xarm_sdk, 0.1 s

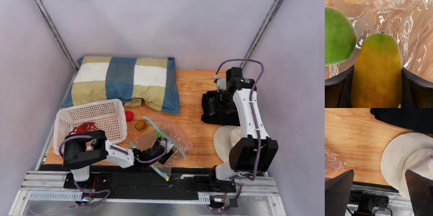R 298 -318 207, 32 7 -95, 17 -98 -1, 81. L 165 -70 24, 60 -60 -53, -74 -67 -6, 55. Camera -149 -38 919, 54 -1 -84, 2 -100 2
right.set_servo_cartesian([297.9, -317.9, 207.0, -179.4, -18.9, 9.9])
right.set_gripper_position(749)
left.set_servo_cartesian([165.0, -70.1, 23.5, -173.4, -58.0, -53.1])
left.set_gripper_position(505)

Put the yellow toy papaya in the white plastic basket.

right.set_servo_cartesian([297.8, -317.7, 207.1, -179.4, -18.9, 9.9])
right.set_gripper_position(742)
left.set_servo_cartesian([167.2, -76.9, 34.1, -175.4, -60.2, -51.3])
left.set_gripper_position(131)
